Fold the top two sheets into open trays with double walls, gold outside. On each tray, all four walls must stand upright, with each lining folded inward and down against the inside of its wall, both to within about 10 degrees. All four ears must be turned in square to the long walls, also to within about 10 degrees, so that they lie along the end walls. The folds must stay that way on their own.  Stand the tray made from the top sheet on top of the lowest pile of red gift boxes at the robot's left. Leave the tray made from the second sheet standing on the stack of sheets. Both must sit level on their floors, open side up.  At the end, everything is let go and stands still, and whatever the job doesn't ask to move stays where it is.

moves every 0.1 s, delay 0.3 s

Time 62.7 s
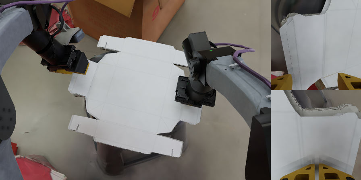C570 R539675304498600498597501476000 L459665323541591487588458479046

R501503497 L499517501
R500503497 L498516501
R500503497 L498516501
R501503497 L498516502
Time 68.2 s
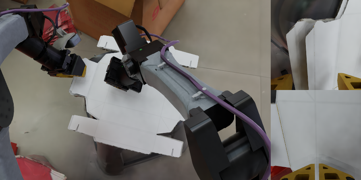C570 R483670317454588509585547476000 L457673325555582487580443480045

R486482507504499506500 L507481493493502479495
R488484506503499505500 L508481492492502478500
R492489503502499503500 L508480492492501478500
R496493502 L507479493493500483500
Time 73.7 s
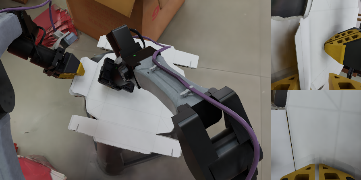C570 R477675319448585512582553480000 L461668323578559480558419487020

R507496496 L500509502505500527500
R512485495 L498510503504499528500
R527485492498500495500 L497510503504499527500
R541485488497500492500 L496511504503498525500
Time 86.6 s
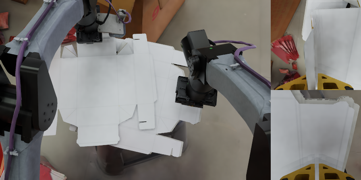C570 R535671302500600496598499483000 L468663352496597523506523403002

R449483503502496510500 L513520502498504498498
R450486502501496509500 L512519502498504498498
R449489501500495509500 L511517500498503498498
R448488501500495510500 L510516499498502498498
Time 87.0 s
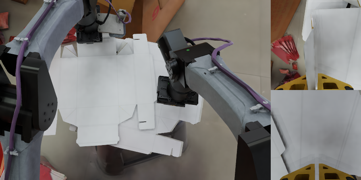C570 R522668303495600500599505489000 L468664353496597523505523403002

R450488502501496510500 L510516499498502498498
R448487502501495510500 L510515499
R449487502501495510500 L509514498
R450486503501496510500 L507512497
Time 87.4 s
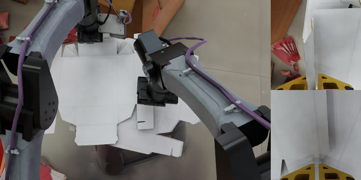C570 R508669302490599499599510496000 L468665353497597523503523403002

R462486502501497509500 L506511497
R475494502500499507500 L506511497
R485500503500500506500 L506511497
R488501505501501505500 L505510497
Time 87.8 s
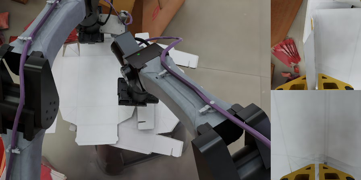C570 R496669302485599499599515502000 L469665354498597523503523403002

R488502505501501505500 L504509496
R489502504502501505500 L503508496
R490502503501500505500 L502507496
R491503501501500505500 L501506496
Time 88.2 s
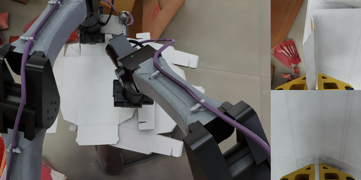C570 R495672302485599498599515502000 L470666354499597523502523403002

R491503502500500505500 L501506495
R491505501500500504500 L501505495
R491506501500500504500 L500505495
R491507501500500504500 L499505495
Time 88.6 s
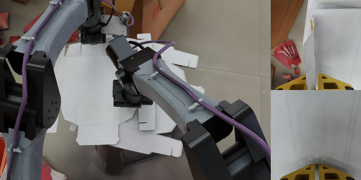C570 R495674302484599499599516501000 L471667354499597523501523403003

R491507502500500504500 L499505495
R491506501500500504500 L499505495
R491506502500500504500 L499504495
R491506501500500504500 L499504495
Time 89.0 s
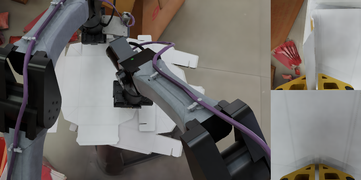C570 R495674302484599498599516501000 L471667354499597524501524403003

R491506501500500504500 L499504495
R491506501500500504500 L499504495
R491506501500500504500 L499504495
R491506501500500504500 L499504495
R491506501500500504500 L502502502500499500523
R491506501500500504500 L506501508502499500523
R491506501500500504500 L505493512509499501540
R491506501500500504500 L502475519520498500527
R491506501500500504500 L498463522525497500522
R491506501500500504500 L496460521526497500509
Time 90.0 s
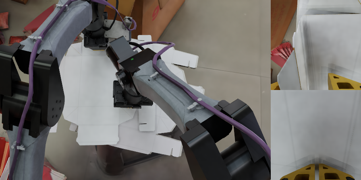C570 R495674302484599499599516501000 L473674353498598520500520402036

R491506501500500504500 L496460523525497501510
R491506501500500504500 L496460523525497501506
R491506501500500504500 L495461530521497501500
R491506501500500504500 L495462537517497500500
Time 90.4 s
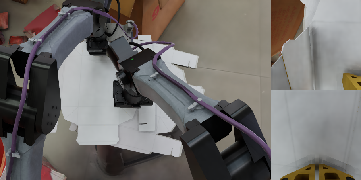C570 R495674302484599499599516501000 L473673355499593536500536407060

R491506501500500504500 L495464545515498500500
R491506501500500504500 L493467548513498500500
R491506501500500504500 L490473543511497501500
R491506501500500504500 L489477536508498502500
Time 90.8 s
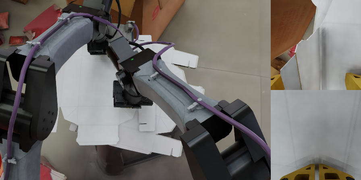C570 R495674302484599499599516501000 L475671359499590544500544410063

R493506500499500503500 L488479535509498502500
R494506498499500503500 L487480535510498501500
R495507496498499502500 L485481531511497501500
R497507494497499501500 L484485527510497502500
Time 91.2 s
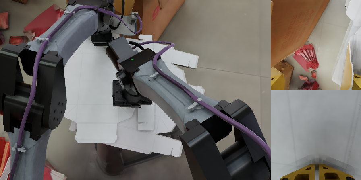C570 R493674304482598501598518502000 L477672366500590543500543410063

R497507493496499501500 L483488526510497502500
R498506493496499501500 L483488526510497502500
R498506493496499501500 L483491525510497501500
R498506493496499501500 L483493524510497501500
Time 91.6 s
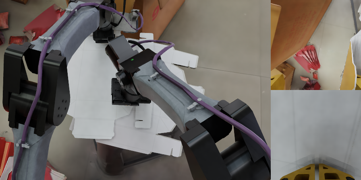C570 R493674305481598503598519502000 L477672367500590544499544410063

R498506493496500501500 L483496524510497502500
R498507493496500501500 L483499523511497502500
R498506493496499501500 L483499523510496501500
R498507493496499501500 L483499523510497501500
R498506493496499501500 L483499523510497501500
R498506493496500501500 L483499523510496502500
R498507493496500501500 L483498523510496502500
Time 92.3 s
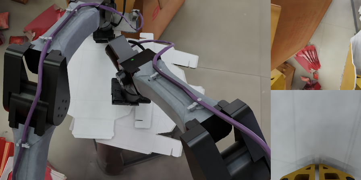C570 R493674305481598503598519502000 L477673368500590544499544410063

R498507493496499501500 L483499523510496501500
R498506493496499501500 L483499523510497501500
R498507493496499501500 L483499523510497501500
R498506493496499501500 L483499523510496501500
R498506493496500501500 L491498511510496502500
R498506493496500501500 L498498502510496502500
R498507493496499501500 L500498500509497502500
R498507493496499501500 L496495498507496502500
R498507493496499501500 L495493495504496501500
R498506493496500501500 L496488491502496500500
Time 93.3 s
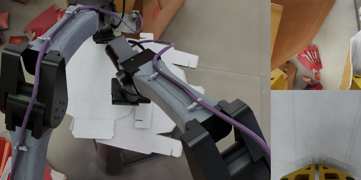C570 R493674305481598503598519502000 L477672367500587549499549413063

R498506493496500501500 L496484487501497500500
R498507493496499501500 L496479483500497501500
R498506493496499501500 L497474480
R498506493496499501500 L496472480498498501500
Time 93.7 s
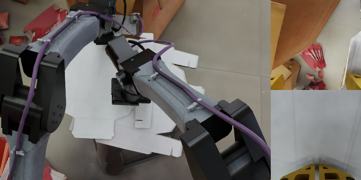C570 R493674305481598503598519502000 L477672367499585553500553415063

R498506493496500501500 L495469482499497501500
R498506493496500501500 L494469487
R498506493496499501500 L493469490
R498507493496499501500 L493469494
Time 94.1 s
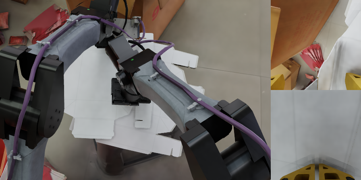C570 R493674305481598503598519502000 L478671363499585552500552415063

R498506493496499501500 L492469494501497500500
R498506493496500501500 L492469494
R498506493496500501500 L492469495
R498506493496499501500 L493469497502498500500
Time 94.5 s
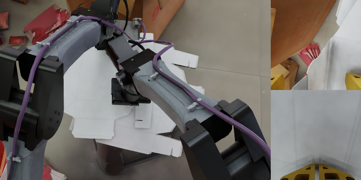C570 R493674305481598503598519502000 L478672362499586551500551414063

R498507493496499501500 L495470503505498500500
R498506493496499501500 L497472508507498499500
R498506493496500501500 L498480509506499499500
R498506493496500501500 L498491508504499500500
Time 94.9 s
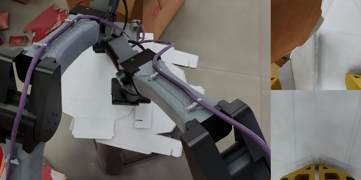C570 R493674305481598503598519502000 L477669358497588547500547412063

R498506493496499501500 L499499506
R498506493496499501500 L500500506
R498506493496499501500 L500500506
R498506493496500501500 L500500506
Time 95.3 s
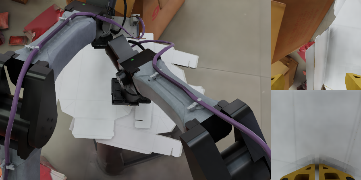C570 R493674305481598503598519502000 L477664359498587550501550413063

R498506493496500501500 L501500505
R498506493496499501500 L501500505
R498506493496499501500 L501500505
R498506493496499501500 L501501504
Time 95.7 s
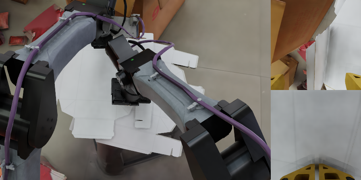C570 R493674305481598503598519502000 L477664359497586550501550414063

R498506493496500501500 L501501503
R498506493496500501500 L501501502
R498506493496499501500 L500502501
R498506493496499501500 L500503501
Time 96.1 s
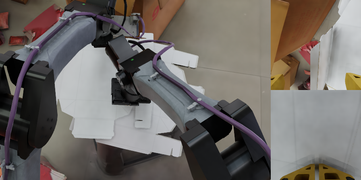C570 R493674305481598503598519502000 L477663360498586552501552414063

R498506493496499501500 L500504500
R498506493496500501500 L500504500
R498506493496500501500 L500505499
R498506493496499501500 L500505499
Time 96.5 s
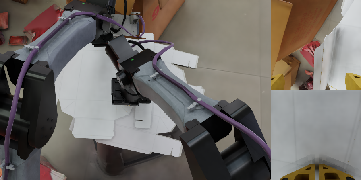C570 R493674305481598503598519502000 L477663361498585553501553415063

R498506493496499501500 L500505498
R498506493496499501500 L500504499
R498506493496500501500 L500503499
R498506493496500501500
R498506493496499501500
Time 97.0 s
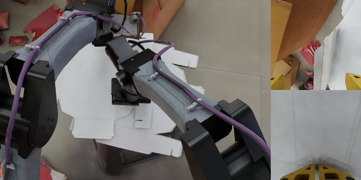C570 R493674305481598503598519502000 L477663361498585552501552415063

R498506493496499501500
R498506493496499501500
R498507493496500501500 L499499504501504500489
R498508493496500501500 L497499509502508500489
R498508493496499501500 L499498513502508500493
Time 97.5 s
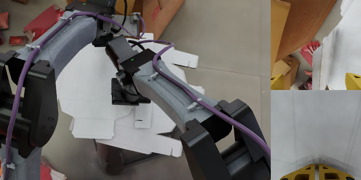C570 R493674305481598503598519502000 L477664361498585552501552415063

R498508493496499501500 L499497517501506499500
R498508493496499501500 L501497518501504498500
R498508493496500501500 L503498515500503498500
R498508493496500501500 L502502511498503499500
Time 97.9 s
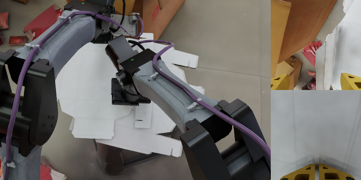C570 R493674305481598503598519502000 L476664364499584554497554416052

R498508493496499501500 L501503510497502499500
R498508493496499501500 L500503505497502499500
R498508493496499501500 L500503503497502499500
R498508493496500501500 L499504502496502499500
